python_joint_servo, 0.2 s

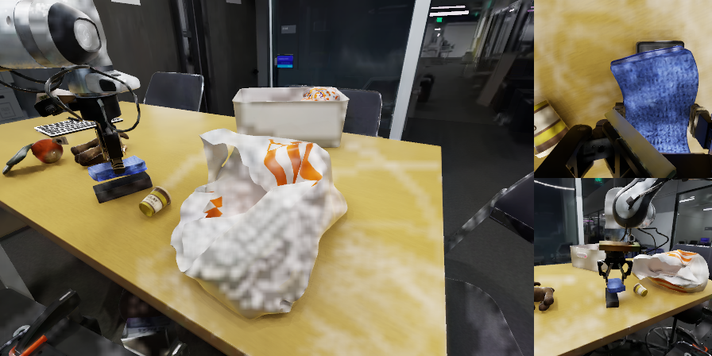R joints 43 7 -13 -133 1 141 60, 444 266 78, 0 0 -100, 50 87 0, 57. Camera 70 -296 333, 81 37 -46, 41 -91 -1
arm.servo_j([0.757, 0.125, -0.219, -2.324, 0.026, 2.452, 1.043])
arm.gripper.move(0.057)

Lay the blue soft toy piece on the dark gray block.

arm.servo_j([0.756, 0.183, -0.213, -2.291, 0.044, 2.474, 1.032])
arm.gripper.move(0.018)
